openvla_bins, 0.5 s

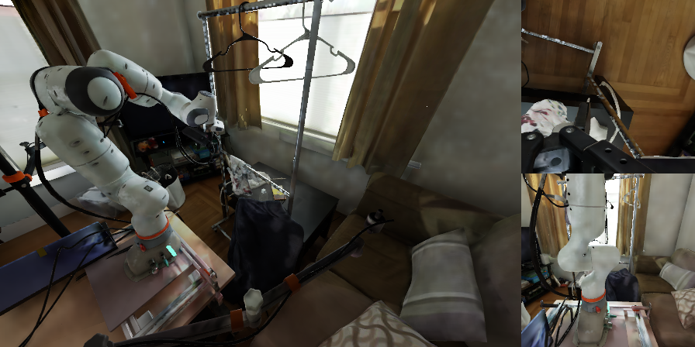R -317 -115 1061, -24 69 68, -84 -50 21, 89. Camera 1068, 0 -82 -57

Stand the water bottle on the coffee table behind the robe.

166 124 143 120 123 118 184
